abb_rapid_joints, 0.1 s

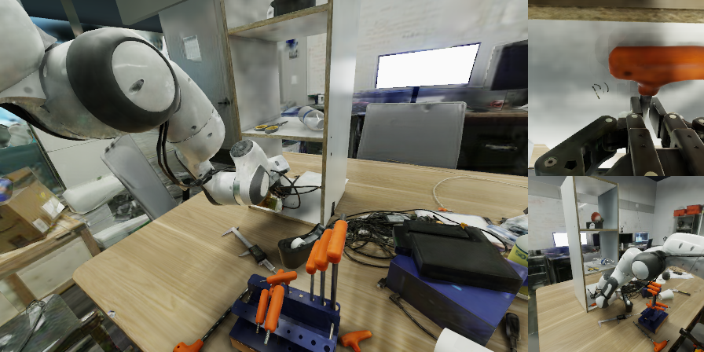R joints 11 72 -6 -75 -3 185 12, 832 103 42, 61 2 -79, -4 100 0, 11. Camera 204 -277 479, 73 53 -42, 55 -83 -8
MoveAbsJ [11.3,71.9,-6.0,-74.7,-3.0,185.0,12.3], vmax, fine, tool0;
g_MoveTo 10.6;

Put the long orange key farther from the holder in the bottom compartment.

MoveAbsJ [11.8,72.5,-6.4,-74.9,-2.9,186.0,12.8], vmax, fine, tool0;
g_MoveTo 0.0;
